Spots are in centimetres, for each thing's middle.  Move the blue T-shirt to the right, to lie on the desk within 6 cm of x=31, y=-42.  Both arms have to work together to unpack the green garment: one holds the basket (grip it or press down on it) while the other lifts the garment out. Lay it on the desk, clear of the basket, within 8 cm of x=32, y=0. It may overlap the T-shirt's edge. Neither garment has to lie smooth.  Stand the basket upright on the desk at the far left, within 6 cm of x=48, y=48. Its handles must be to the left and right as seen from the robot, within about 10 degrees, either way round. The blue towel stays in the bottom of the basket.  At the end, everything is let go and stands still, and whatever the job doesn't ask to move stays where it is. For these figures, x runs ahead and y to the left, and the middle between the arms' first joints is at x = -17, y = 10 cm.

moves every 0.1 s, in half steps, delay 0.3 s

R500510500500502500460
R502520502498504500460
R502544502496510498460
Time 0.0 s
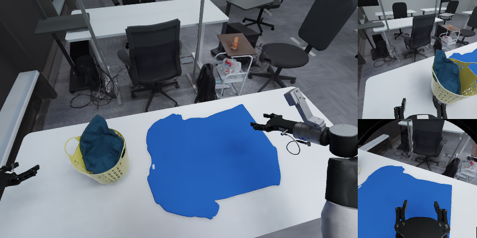C552 R582636353454556569583501555070e608643241 L374636307514558580599500483071e396639190

R504564504494514498462e487518477
R500592504490516497474e475528473
R506614504488522495492
R500622504488524497500
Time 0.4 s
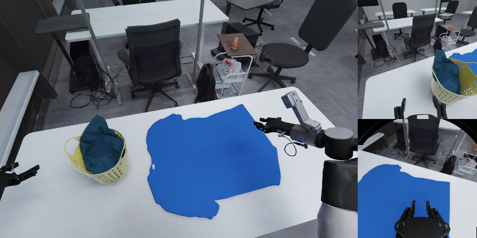C552 R584642354458557571586501550018e606646240 L374636307514558580599500483071e396639190

R498624504488524497500
R498622506488522497500
R498620506488522499500
R498598506490520499500
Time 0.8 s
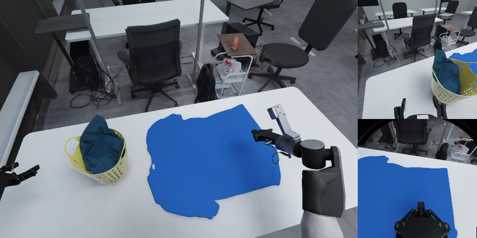C552 R586664356473564572594500535000e597653236 L374636307514558580599500483071e396639190

R496578504494516500500
R496550504496510500500
R496534502496506502500
R498512504
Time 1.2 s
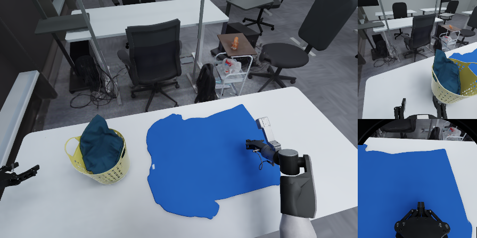C552 R588686357487570571598499520000e586659234 L374636307514558580599500483071e396639190

R498504502
hold
hold
R500512502
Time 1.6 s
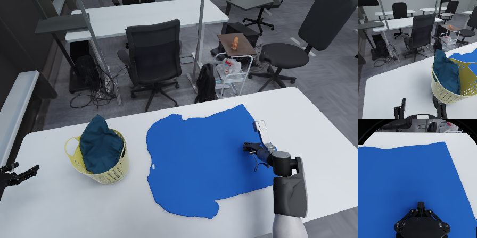C552 R587692357489571570599500516000e582661234 L374636307514558580599500483071e396639190

R500524502
R498532498
R498532498
R510522499
R524514499
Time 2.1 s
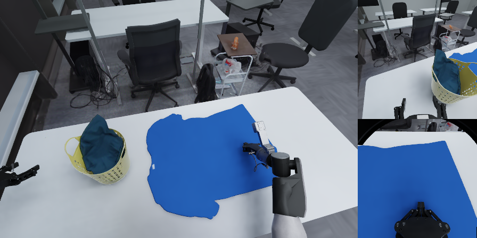C552 R587694358489570570599499516000e582661234 L374636307514558580599500483071e396639190

R558512503498504500500
R586512507496508498500
R602514506496510498500
R606512508496510500500
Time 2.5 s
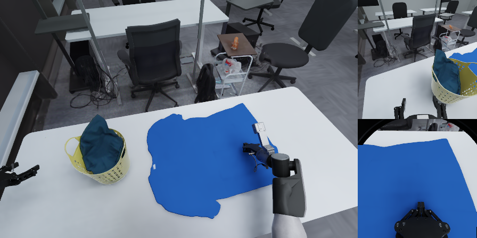C552 R590696359488569571599500517000e583661234 L374636307514558580599500483071e396639190

R610512508496512500500
R610512510496512500500
R606512510496510500500
R606512508496510500500
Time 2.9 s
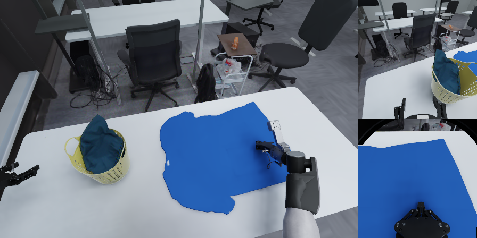C552 R608696362492569572599499511000e589657239 L374636307514558580599500483071e396639190

R606512508496510500500
R606512508496510500500
R598512507496510502500
R592512507496508502500
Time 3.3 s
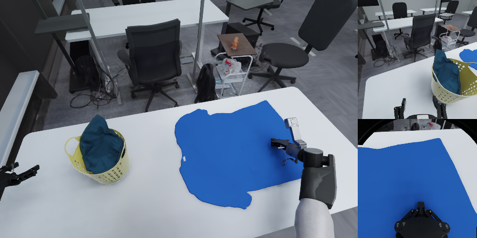C552 R629696366497569572600499505000e597651246 L374636307514558580599500483071e396639190

R566512502496506500500
R544512498494506500500
R518496497
R508480494
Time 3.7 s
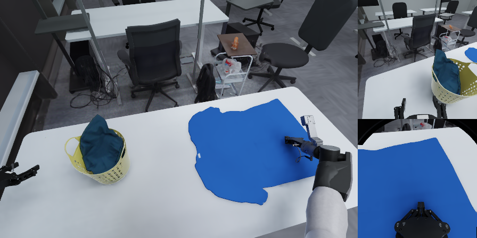C552 R648696368500569572600500500000e603642254 L374636307514558580599500483071e396639190

R502468496
R502462498
R502476500
R502490500
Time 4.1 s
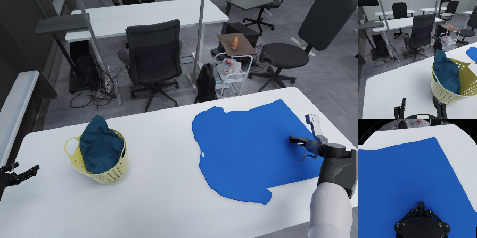C552 R651694368501571570600500498000e604639256 L374636307514558580599500483071e396639190

hold
hold
R488494499502498502540
R476492499502496504540
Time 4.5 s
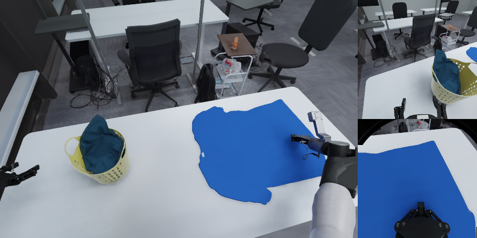C552 R652691368502571570600499498000e605639255 L374636307514558580599500483071e396639190

R446488495502492506540
R420484492502488508540
R392478488501484512528
R375474487501482514514 Le495490490
R369470487503480514500 Le493488490
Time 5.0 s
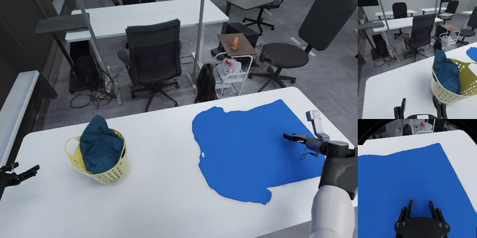C552 R644688368496570571600503502050e604642252 L374636307514558580599500483071e396638190

R367470487503480516500 L498504498
R367470487501482516500
R365468487501480514500
R361468486503480516500
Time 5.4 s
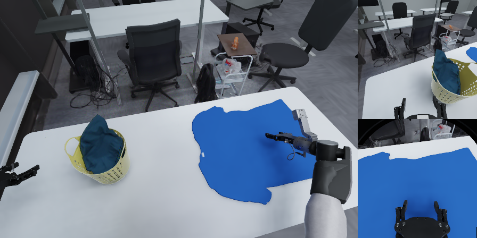C552 R619682365480568570598513515070e600648246 L374636307514558580599500483071e395637189

R363468486503480516500
R363470486503480516500
R362468488503480516500 Le492488492
R360464488503480516500 Le493488490
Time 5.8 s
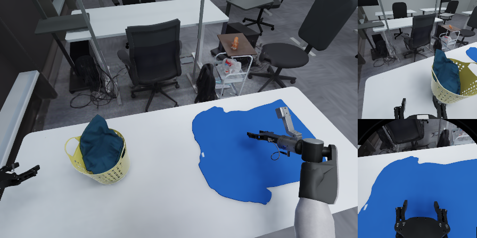C552 R591675362463564567593524528070e595653244 L375636307514558580599500483071e395637189

R362462488503480516500
R362462488503480516500 L502500502500498500475
R360462488503480516500 L504498504502498498475
R360460488503480516500 L510498507502494498485
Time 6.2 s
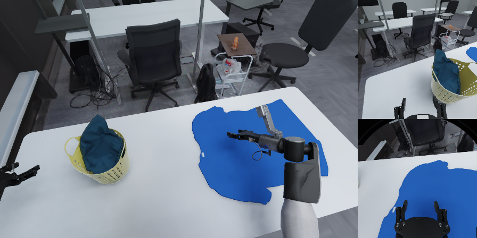C552 R564669360447558562585534541070e588656245 L374636307514558580599500483071e395636188

R362460488503480516500 L514500509502490498500
R362460490503480518500 L521500513504488498500
R362462488503480518500 L523500515506484496500e525530511
R362462488503482516500 L533498520508482494500e535540520
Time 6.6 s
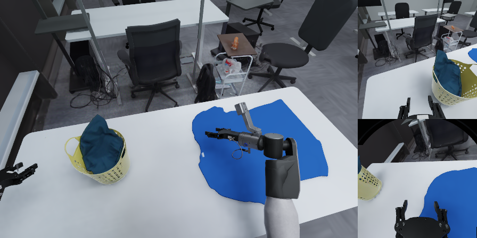C552 R536662357433550554574542552070e578659248 L375636307511557581599500487047e396638189

R362462488503482516500 L537502520506480496500
R361462486503480518500 L543500524508478494500
R363462486503480516500e449492525 L545498527508476494500
R363462486501480516500e452486529 L543506522506474496500
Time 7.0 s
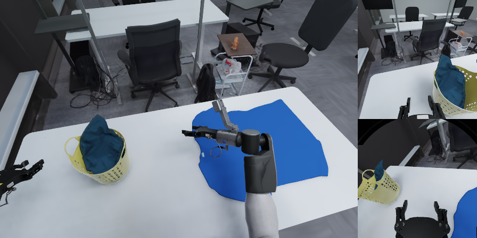C552 R508654354421541545561549562070e566660253 L379637311501554584600498500047e402645192

R365464487501480516500 L547506525506476494500
R363464486503480516500 L547502525508478494500
R363462486503480516500 L543500524508480494500
R364468491501482514500 L541502520506484492500e548526533
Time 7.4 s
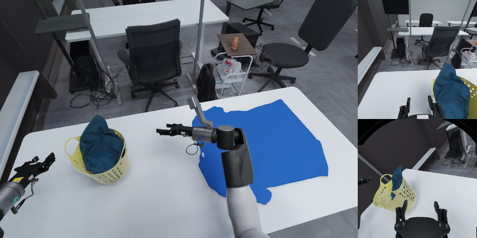C552 R481647352411530534545554571070e555658258 L386637316485549586598495520047e410652196

R364476494501484512500e458464540 L535502518506484494500e531514522
R384492504500492506500e470466538 L525502513504488498500
R405512513 L525504511502492496500
R435508508 L514500507502494498500
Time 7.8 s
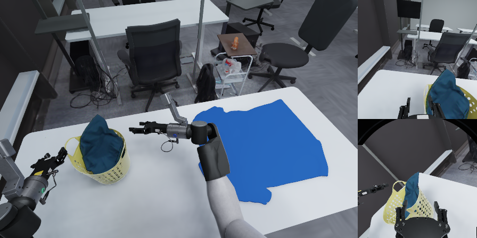C552 R453641350404519522529557576070e543653264 L392637320473545585593490535047e421659204

R456502504 L512500505500498498500e476490493
R480500505e507490514 L504502500e471488488
R492498500e513496511 L498504498
R504506502 L500506498
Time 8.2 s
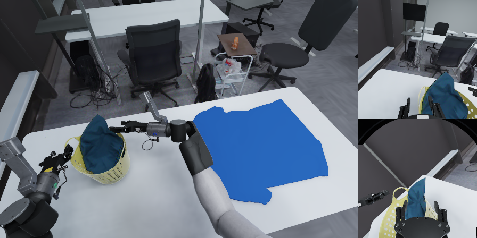C552 R436642352404518520527558577070e537648269 L396637322469543585591487539047e425660206

L498504498
L500506498
L500506498
hold
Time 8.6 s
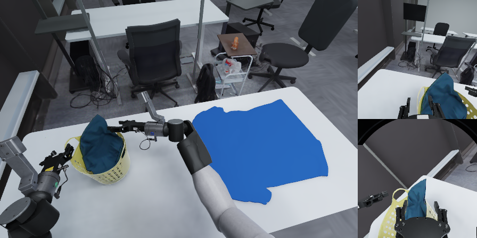C552 R435642352404518520527558577070e537647271 L397636322469543585591488540047e422659206

hold
hold
hold
R486502503 L500508500500498500500
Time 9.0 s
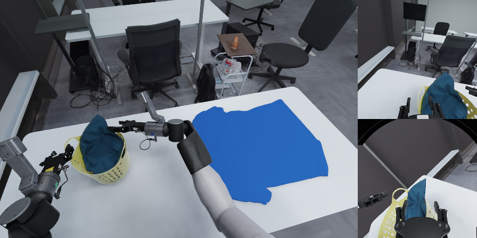C552 R435642352404518520527558577070e537646271 L397637322469544584591488540047e422659205

R474504505 L498516500500496500500
R452506503 L498532504e475488473
R438506507e482466529 L500542508e466484466
R436506506e484460533 L496546506
R447512509 L500544506
R458508508 L500536506
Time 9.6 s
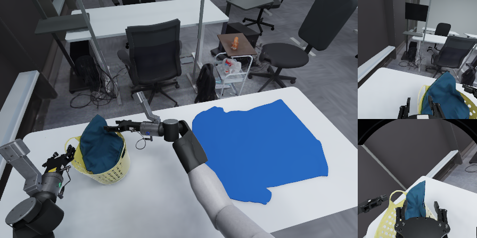C552 R428643353404518521527558577070e534644272 L396641323467543584590487542047e420658202

R462502502 L500528504
R478498499500498502460 L500514502500500500460
R492500498502498500460 L502506500500500500460
R496500498500498500460 L502500500500500500468
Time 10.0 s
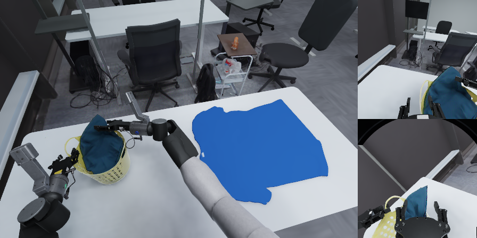C552 R419645355404518521528558577070e531637277 L395648324467544584590488542047e417657198

R496498498500500500462 L502500500500500500488
R498496498500500500474
R498500498500500500477
R500504500500500500479
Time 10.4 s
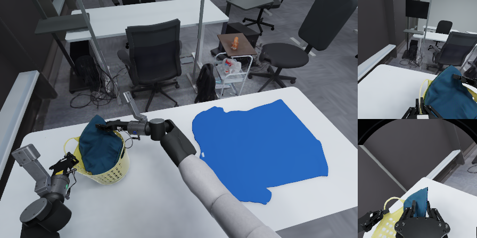C552 R417645355404518520527557577026e530635279 L395650324467544583590488542003e417657197

R500504500498500500480
R500504500498500500480
hold
hold
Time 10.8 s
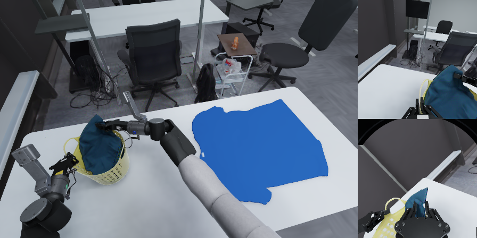C552 R417645355404517520526558577021e530635279 L395650324466544583590488542003e417657197

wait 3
R500490496
R500478492
R501448482500504502490
R503424474500506504490
R504402470502504508483e520518495
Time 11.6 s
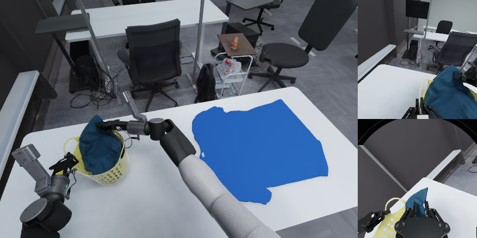C552 R417644355404518520527558577020e530635278 L395650324466544583590488542003e417657197

R504390468502504508486e518508503
R504382470504506506487
R500364470503506510487
R498352472501508514490 L494502500
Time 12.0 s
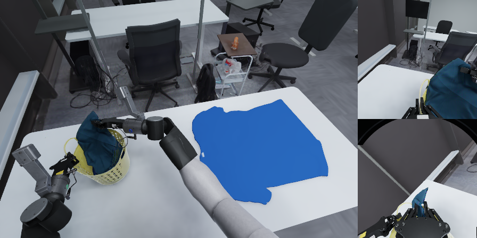C552 R418632350405519524531560574015e532639276 L396649324467544584590488542003e417657197

R499352478499510512490 L496500500
R503352480501510510490
R507352482501512510490
R525370487501512510490
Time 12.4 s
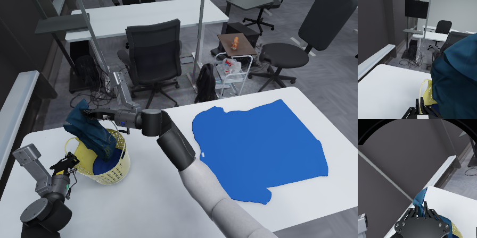C552 R418609346406516530534563570014e530637277 L396650324467544584590488542003e417657198

R541388490501510510490
R564414498499510510490e523490517 L494490502
R580432500502508508490e541498520 L488480503
R607460514502508506490 L469472510502494500498
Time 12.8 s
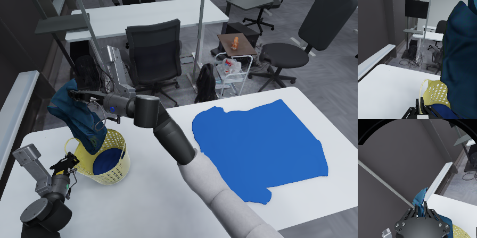C552 R422586344409513539537566566014e530631281 L396650324467544584590488542003e417657198

R623478517502508508490 L455468518504490500498
R633494523500510508490 L441474525502488500498e476486537
R635500521498508506490e600524506 L428480528502486500498e472482541
R633500519500508506490e610520504 L420482530502484502498
